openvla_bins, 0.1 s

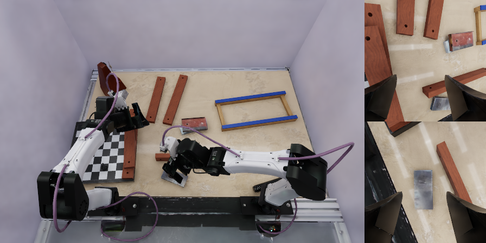R -32 177 883, -69 14 71, 40 -75 53, 79. L -189 10 946, 41 -18 89, 88 -17 -44, 83. Camera 963, -3 -51 -86

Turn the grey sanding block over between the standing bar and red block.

128 132 131 127 129 125 235 128 128 128 128 128 128 241
